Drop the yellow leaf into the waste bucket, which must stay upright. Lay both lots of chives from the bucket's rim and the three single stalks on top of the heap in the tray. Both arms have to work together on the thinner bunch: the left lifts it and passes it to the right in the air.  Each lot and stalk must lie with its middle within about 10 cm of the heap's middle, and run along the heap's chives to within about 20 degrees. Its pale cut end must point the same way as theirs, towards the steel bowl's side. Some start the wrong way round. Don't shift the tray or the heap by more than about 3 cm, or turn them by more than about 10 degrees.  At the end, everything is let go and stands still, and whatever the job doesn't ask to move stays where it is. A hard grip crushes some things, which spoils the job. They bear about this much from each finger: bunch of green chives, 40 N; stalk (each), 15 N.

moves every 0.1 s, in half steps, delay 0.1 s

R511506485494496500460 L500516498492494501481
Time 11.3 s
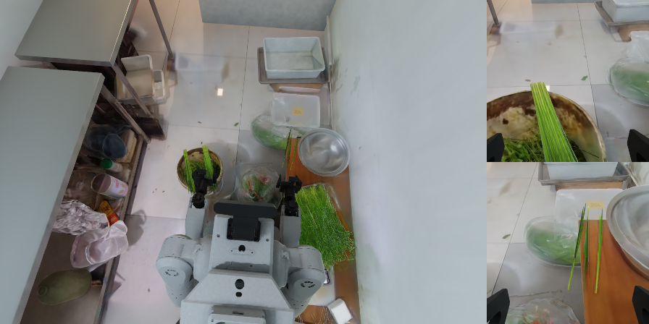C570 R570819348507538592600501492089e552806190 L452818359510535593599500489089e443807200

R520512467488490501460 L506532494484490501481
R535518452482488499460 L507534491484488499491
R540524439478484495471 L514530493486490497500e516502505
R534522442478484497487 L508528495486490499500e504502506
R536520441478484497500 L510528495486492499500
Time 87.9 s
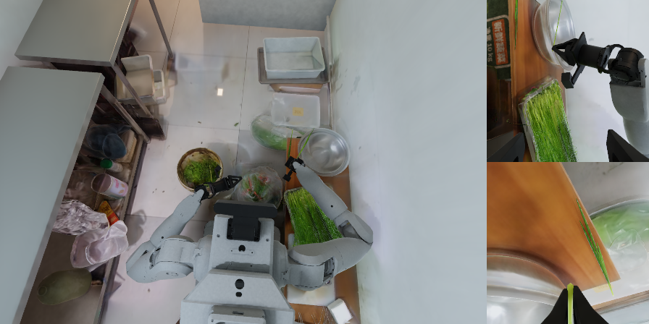C570 R584840370514593533419491558004e633779260 L500800337587528540534406491059e388797229

R503498490509534511500
R501500488509534511500
R501502486507536510500
R501504486509536509500
R495502488511534509500
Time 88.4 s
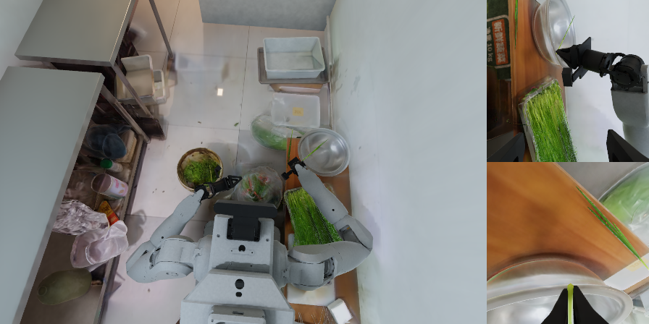C570 R588837368518591537444479580004e632781255 L500800337587528540534406491059e388797229

R497504486511534509500
R499504486511534507500
R501504486510534505500
R499504484510534505500
R501504482510534505500
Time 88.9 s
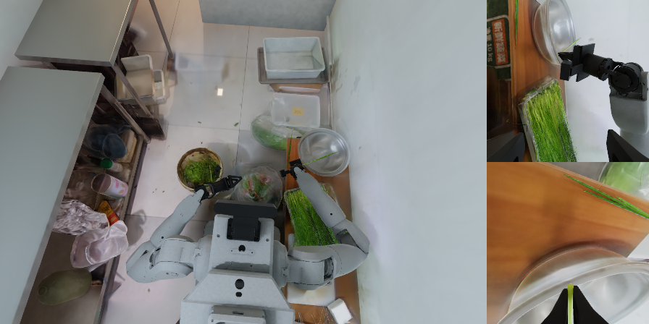C570 R590837366525588540474467591004e629785250 L500800337587528540534406491059e388797229

R501504482512534503500
R503504480512536503500e470530478
R501504478510536503500e464534476
R500506474508536501500
R500508472508536501500
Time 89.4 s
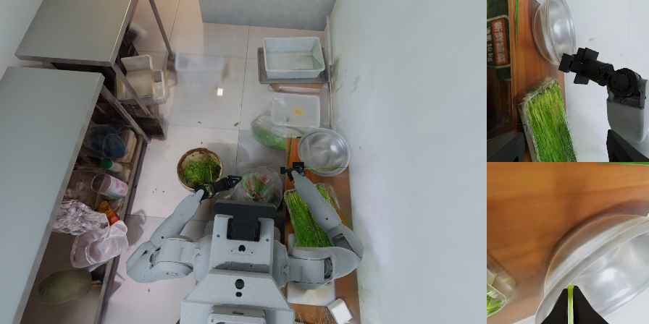C570 R593836362538584539505457590004e623791245 L500800337587528540534406491059e388797229

R504504472510536501500e452540471
R506504468508536499500e441548464
R499512458506536502500
R495516452504534502500
R511506451504536500500e402560446
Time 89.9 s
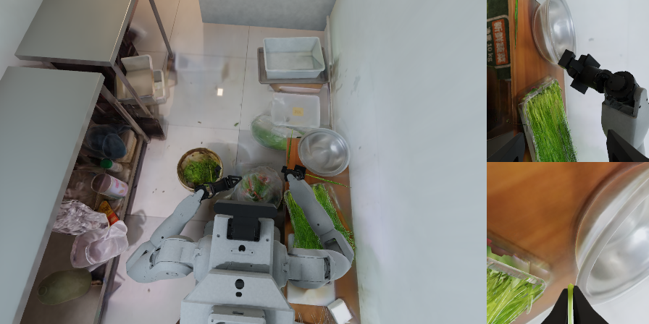C570 R597836353551581530532450580004e612800239 L500800337587528540534406491059e388797229

R512506447504538502500e376568440
R503516426500542504500e351568434
R510518411498546504500e323566428
R513520399498550504500e291562430
R525514390498556504500e263554438
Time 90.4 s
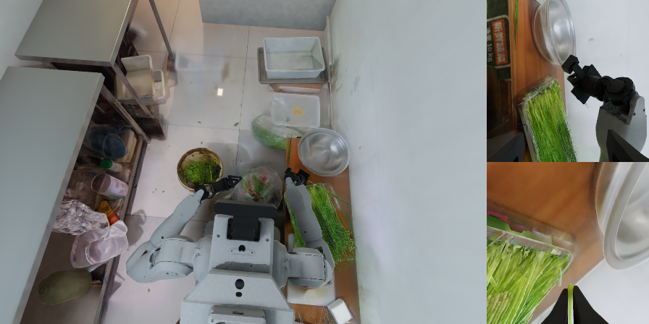C570 R602835344558579519550447568004e591810230 L500800337587528540534406491059e388797229

R520514404498546504500e282542453
R523518390496552504500e273530459
R528518376496560504500e265520468
R523518390494552504500e284512481
R524520382494554504500e289502488
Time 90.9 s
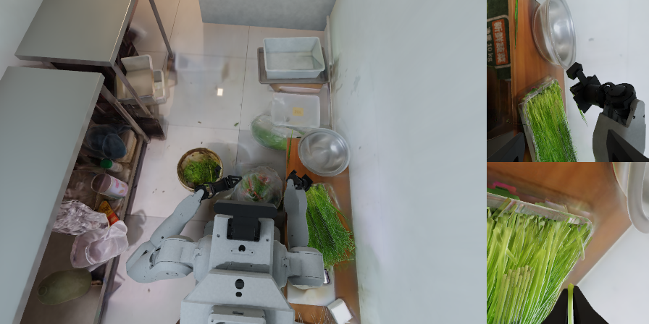C570 R606835334560580508564447555004e565815225 L500800337587528540534406491059e388797229

R524520380494556504500e297494498
R520520386494552504500e312488505
R513532401496542504500e354486500
R507540419496532504500e393486493
R500544440496520504500e433490486
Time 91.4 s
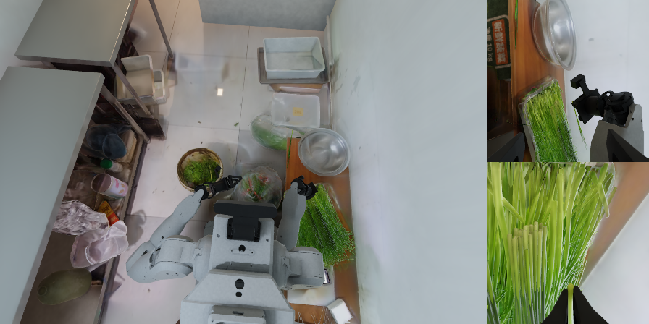C570 R611838318559580491577447537004e543815224 L500800337587528540534406491059e388797229

R492534468498508504500
R491522491
R501514490500502500500
R501514492e482496503
R501514492498502500500e482498503
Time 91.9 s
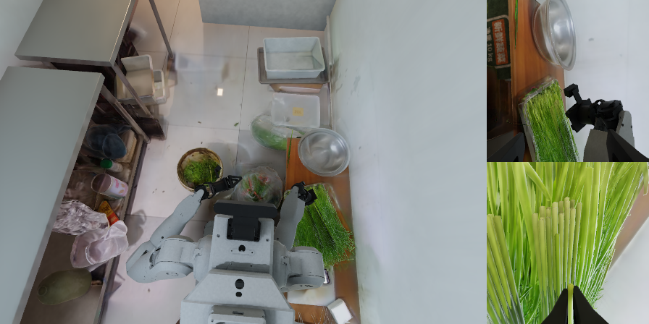C570 R611844313558581489578448534004e536814222 L500800337587528540534406491059e388797229

R499514490
R492512497500502502500
R494506498
R496506498
R496504498
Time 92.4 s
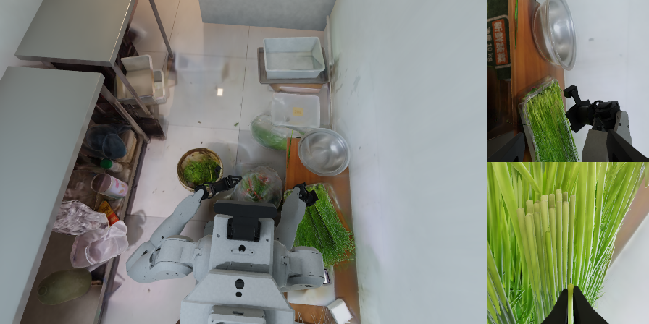C570 R612845312558581487579448533004e535814222 L500800337587528540534406491059e388797229

R494504498
R494504500
R496504498
R496502498
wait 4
R500500500500500500518
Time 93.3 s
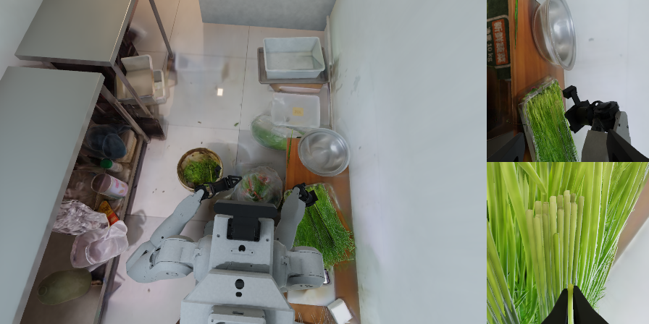C570 R612846312557581487579449533004e535814222 L500800337587528540534406491059e388797229

R500498502500500500518
R500498500500500500510
R500496502
R500490504512490503500
R500482506524478506500
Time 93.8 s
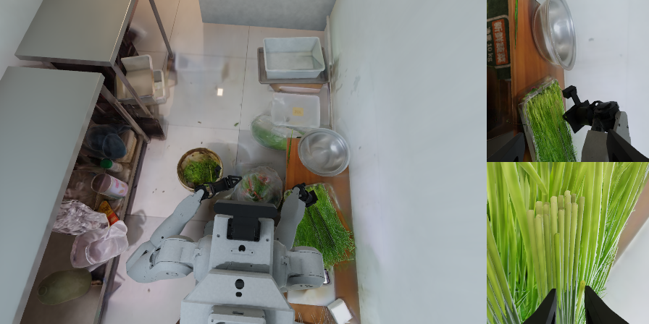C570 R610845313556583491580449532020e535813219 L500800337587528540534406491059e388797229

R504480496527474508500e519488425
R519478487524476504500e513486429
R510478493526476506500
R494482500527474508500
R504484496526476506500
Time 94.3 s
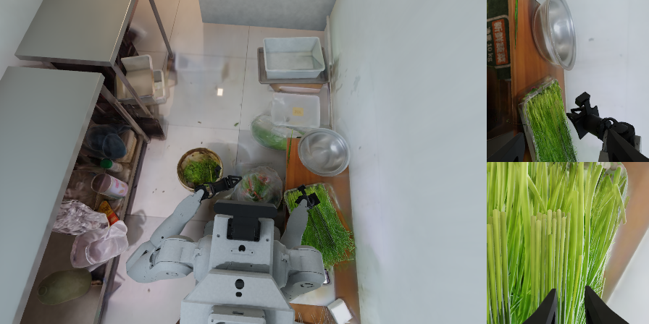C570 R609841315546584527576447537020e540810203 L500800337587528540534406491059e388797229

R510482495526474506500
R504484500525474508500e549478431
R502488502525474508500e561476430
R510490503524472506500
R508492503524472506500
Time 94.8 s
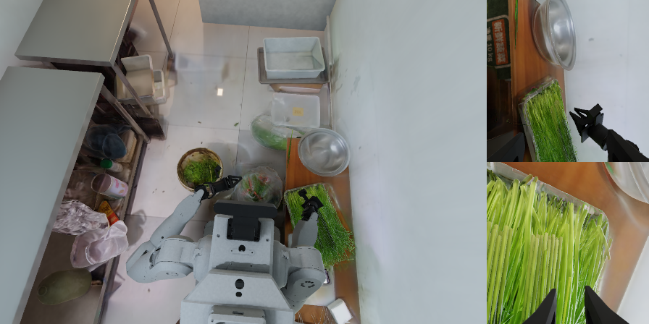C570 R610836317531577557571442540020e547806189 L500800337587528540534406491059e388797229

R501498510523474510500e541482461
R497504514523474510500e554482464
R490514529519480515500
R481520543518490523500
R464522557512506529500
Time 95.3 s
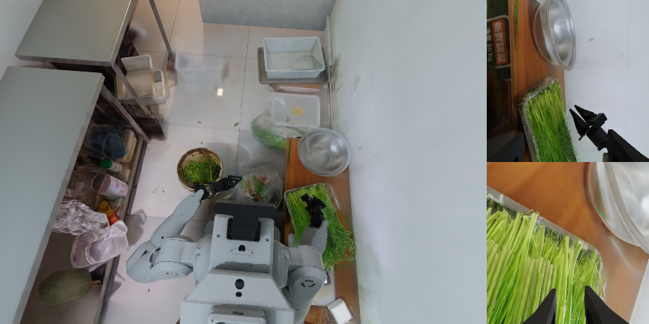C570 R608839321509566574572444542020e554803184 L500800337587528540534406491059e388797229

R454518563506518528500e481526551
R463510549501516520500e498516532
R467512544499516518500
R477516546497526520500
R478510538501516514500e494512530
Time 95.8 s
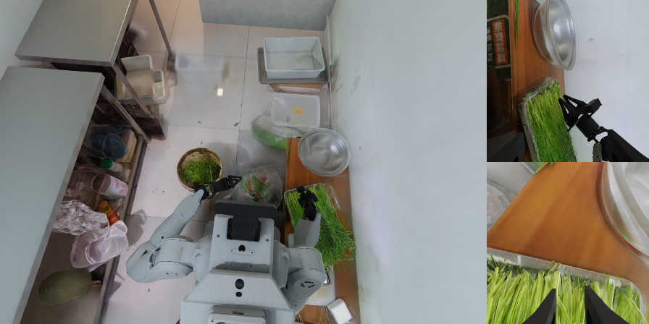C570 R600844332509568573587460527020e548808194 L500800337587528540534406491059e388797229

R459508543503516518500e494510528
R467516538497524520500
R473522544495530522500
R450514562502528528500e448514564
R442514564506530530500e452510559
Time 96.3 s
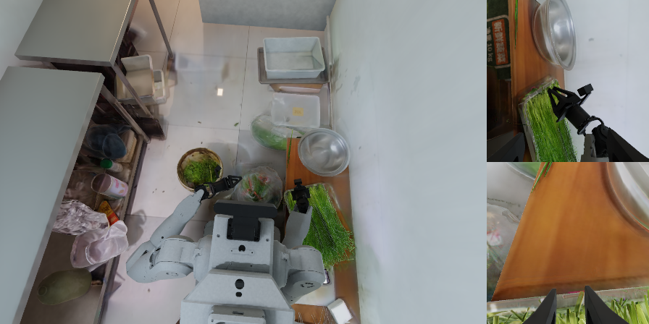C570 R588849343510570571598479506020e539811204 L500800337587528540534406491059e388797229

R452520555504530528500
R482514529501518514500e476504532 Le500500500
R475516540503514514500e486504533
R490508529505506508500e513506517 Le500500500
R511510507e524506502 Le500500500
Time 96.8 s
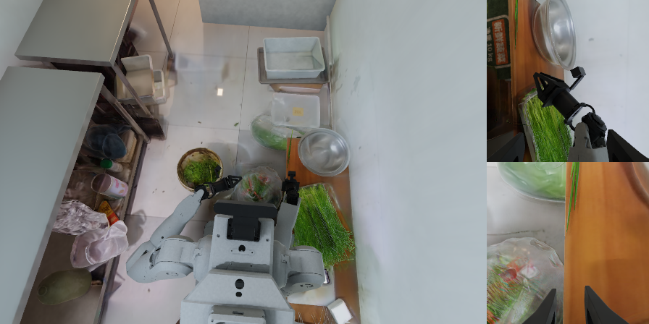C570 R579854353512570570599494490020e531812214 L500800337587528540534406491059e388797229

R496510524502508506500
R492520535503514510500
R489526541503510510500e510508533
R489518541502502506500e539512519
R510516529
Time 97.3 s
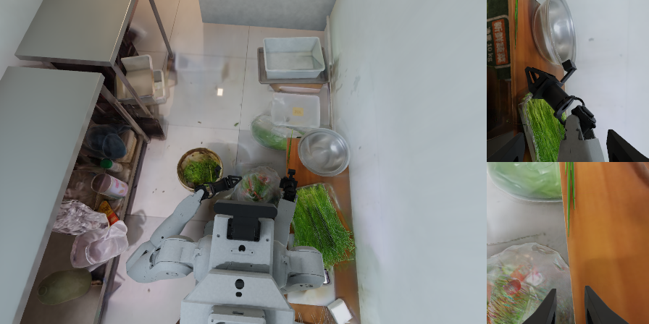C570 R573859360509570571599503485020e532813219 L500800337587528540534406491059e388797229

R535514518500502494500
R515510519e539508507
R507508518e544508503
R509508515
R519506513
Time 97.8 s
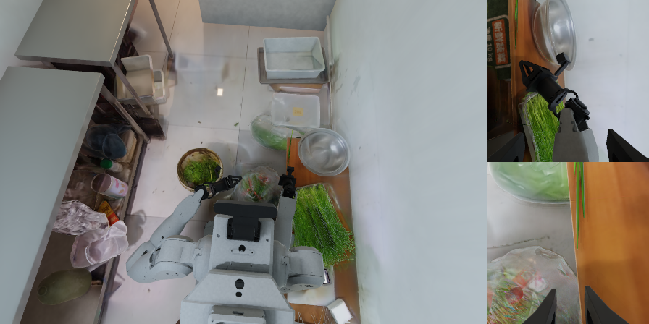C570 R578863363511570571599501484020e540815221 L500800337587528540534406491059e388797229

R511506515
R509504513e536504504
R509500509e536504500
R512496505
R512496501
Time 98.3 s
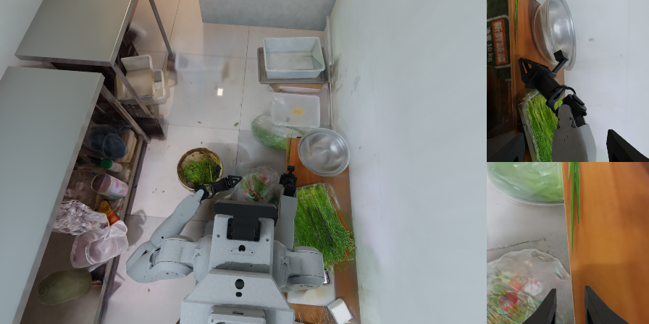C570 R580864364512570571599500484020e545815222 L500800337587528540534406491059e388797229

R504498502
hold
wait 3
R503504514500502502500
R504508528
R505510538
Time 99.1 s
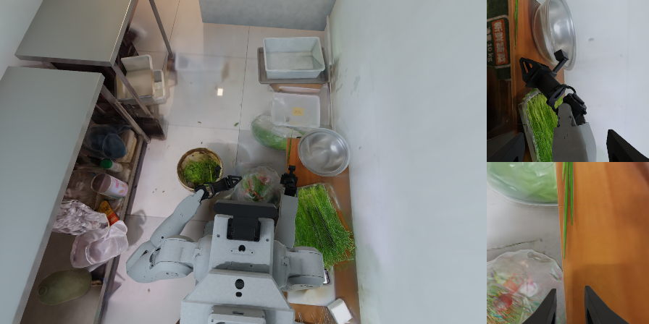C570 R580865366512570570599500483020e546816224 L500800337587528540534406491059e388797229

R505508540502500502500e530506530
R504510536e536504528
R506512534500498502500
R512510533
R508508532
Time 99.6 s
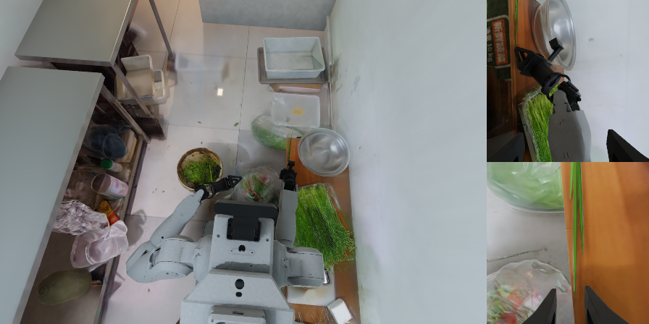C570 R580868375511570571598503483020e550817231 L500800337587528540534406491059e388797229

R504504524e523502518
R505506518500502502500e527500512
R509508513
R507508512
R503508508
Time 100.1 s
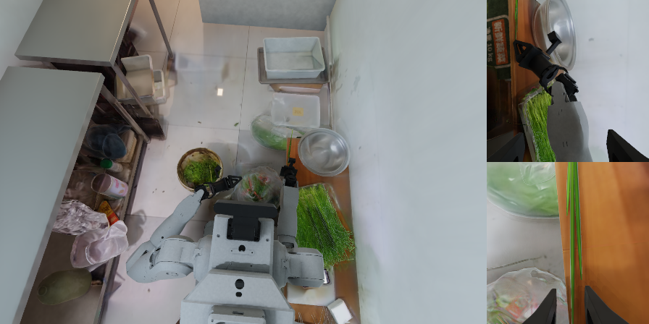C570 R581870380510570571598504482020e553817236 L500800337587528540534406491059e388797229

R502510504
R502512502e518500501
R502512502e520500501
R504508502500498500490
R504508500498498500490
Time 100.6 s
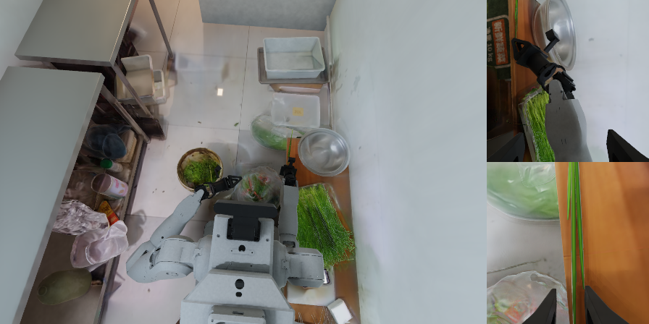C570 R581871381511569572598504481016e555817237 L500800337587528540534406491059e388797229

R502508496498500500495
R502506496
R500506496
R500508496
R500506496
R500506496
R500506496
R500504498
R500504498
R500504498
hold
R502504498
R502504498
R500504498
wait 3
R502484496
R501466492
R499438492
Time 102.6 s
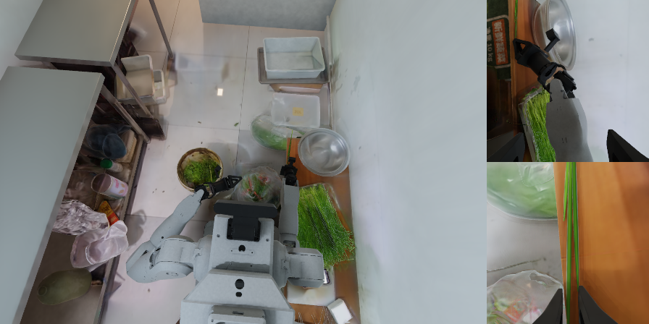C570 R581869381510570570598504482011e556817236 L500800337587528540534406491059e388797229

R498420494
R497402490
R501390488e515500479
R510388477504496498500e532498470
R520396467504492498500
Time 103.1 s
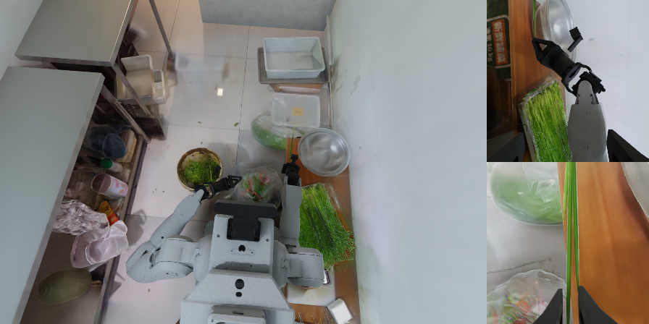C570 R581847378509570570598505483011e559816231 L500800337587528540534406491059e388797229

R533434450504486496500
R542470441504482498500
R550492434500480496500
R554492436500480494500e609468426
R546484441502478494500e611460428
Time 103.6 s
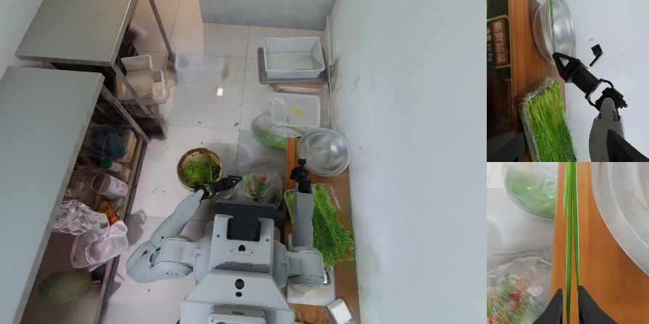C570 R590840364499570571600504497011e576813218 L500800337587528540534406491059e388797229

R546484441504478494500e606456431
R548486435502480494500
R543492431500482496500
R534490438502482498500
R530490436502484496500e570442435
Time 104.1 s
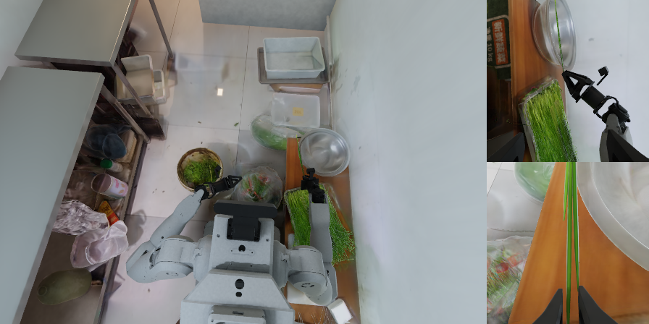C570 R600838349489569571599502513011e597802202 L500800337587528540534406491059e388797229

R527492430500486496500e566438433
R525492432500486496500
R521492430500488498500
R513492429500488500500
R511494429500490500500
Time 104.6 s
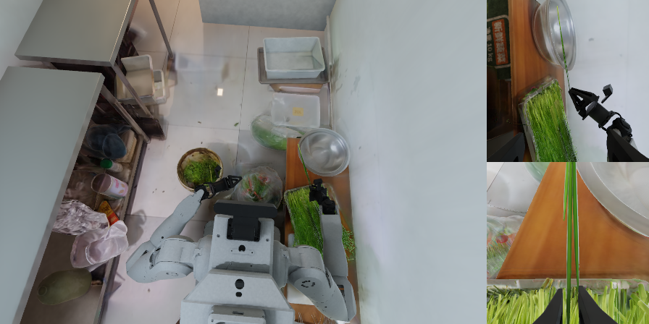C570 R608836333483570570597500523011e607789187 L500800337587528540534406491059e388797229

R509496427498494498500
R505496425
R501494428500494500500
R503496426
R503496426498496500500e452478439
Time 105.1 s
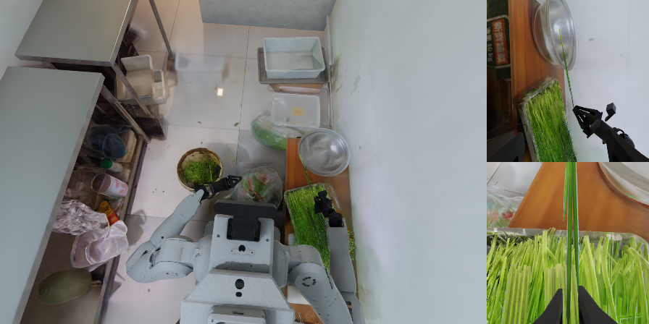C570 R612836316482571568596499527011e606779172 L500800337587528540534406491059e388797229

R501498426e436488444
R501498428
R501494428500498500500
R505496425e436482450
R505494427e421494455
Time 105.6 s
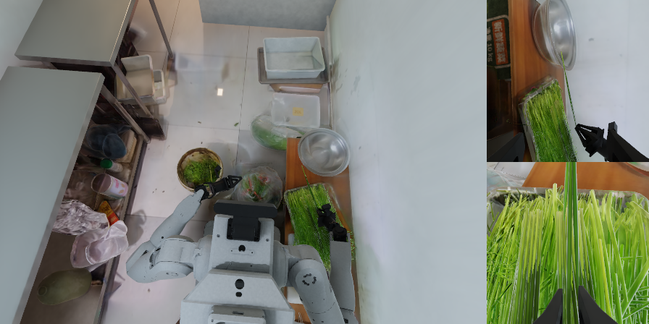C570 R615837296481573565596499529011e594774160 L500800337587528540534406491059e388797229

R503492430502500500500e397510461
R501494428
R505496427
R507494429500498500500e397516487
R506494433e401520495
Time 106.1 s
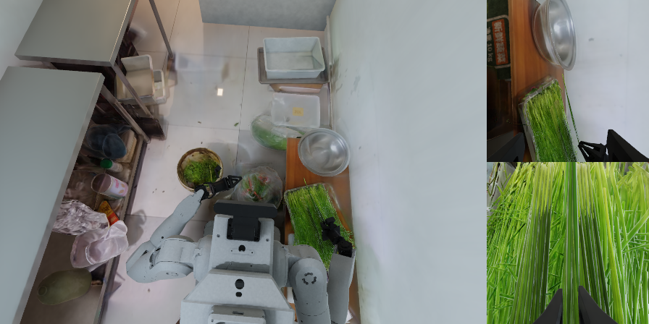C570 R618836278480574564595500530011e575773153 L500800337587528540534406491059e388797229

R504496434
R506496437502500500500
R508498439e432510503
R505498460498500498500e441518512
R501510478
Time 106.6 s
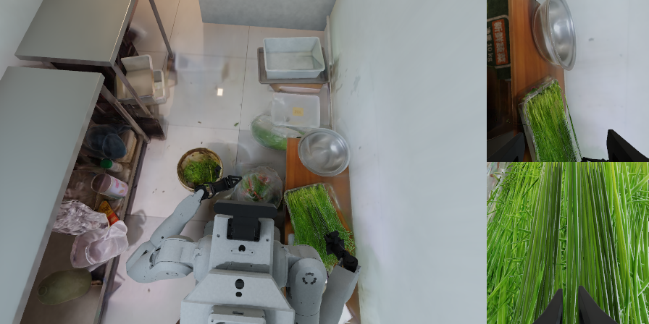C570 R621836262481575563596500530011e558776152 L500800337587528540534406491059e388797229

R495518492
R499518490e460534531
R501512490e451542539
R500508502
R492508503
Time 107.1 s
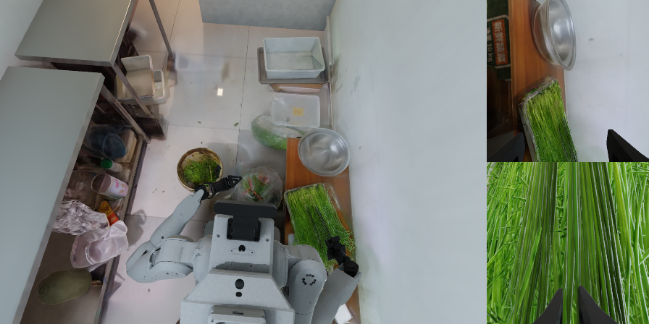C570 R621841259481574564596500529011e549782157 L500800337587528540534406491059e388797229

R498506494e474522524
R499506492e470528530
R504506500
R492506507
R496498502
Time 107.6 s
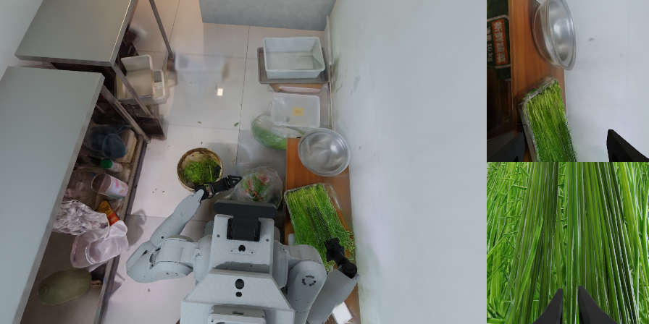C570 R622844257480574564596500529011e545785161 L500800337587528540534406491059e388797229

R498494504e491510513
R498494504e493510511
R499494508
R498494506
R500496502
